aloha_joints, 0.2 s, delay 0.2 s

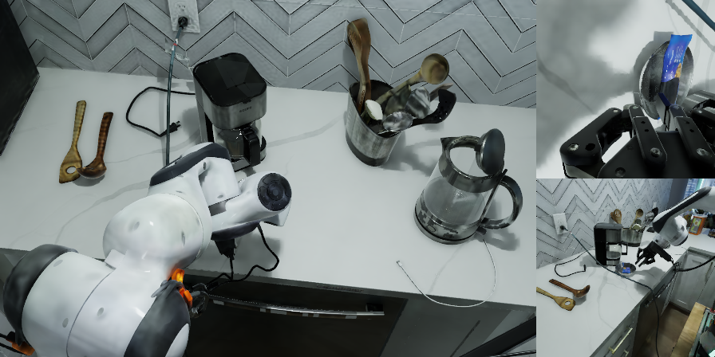R joints 23 -11 -39 -145 47 149 -6, 514 -72 57, 43 39 -81, 63 51 58, 26. Camera -186 -279 1090, 61 10 -79, 16 -99 0
[0.406, -0.193, -0.677, -2.529, 0.829, 2.596, -0.098, 0.29]

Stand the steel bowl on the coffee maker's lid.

[0.438, -0.232, -0.714, -2.580, 0.918, 2.637, -0.207, 0.30]
